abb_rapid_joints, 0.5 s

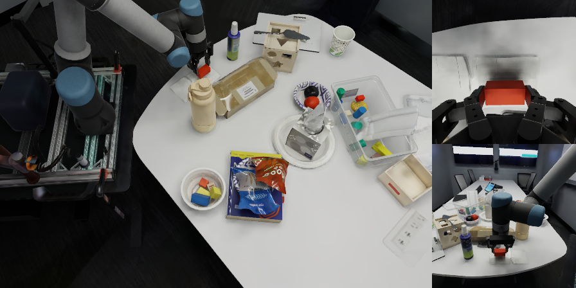R joints -164 -72 128 -150 -97 -114, 417 227 54, 9 -10 -99, 76 65 1, 55. Camera 421 -687 1116, 3 46 -89, 100 -6 0
MoveAbsJ [-164.1,-71.9,128.3,-149.7,-97.0,-114.5], vmax, fine, tool0;
g_MoveTo 54.8;

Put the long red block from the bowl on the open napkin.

MoveAbsJ [-163.8,-70.3,128.6,-151.7,-97.4,-113.7], vmax, fine, tool0;
g_MoveTo 70.7;
